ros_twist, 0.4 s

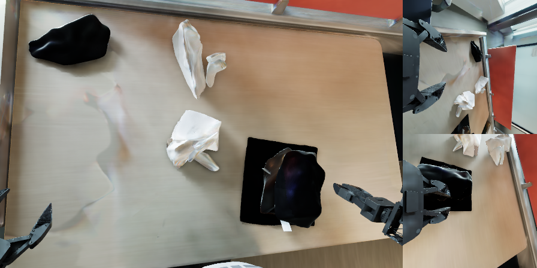R 240 -470 172, 46 8 -89, -9 -99 -13, 36. L 273 434 230, 75 -35 -57, -40 -92 4, 92. Camera 306 194 919, 15 -24 -96, -4 -97 24

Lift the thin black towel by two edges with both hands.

right_twist: {linear: {x: -0.013, y: -0.030, z: -0.020}, angular: {x: 0.04, y: 0.08, z: 0.00}}
right_gripper: {position: 0.037}
left_twist: {linear: {x: 0.000, y: 0.000, z: 0.000}, angular: {x: 0.00, y: 0.00, z: 0.00}}
left_gripper: {position: 0.092}
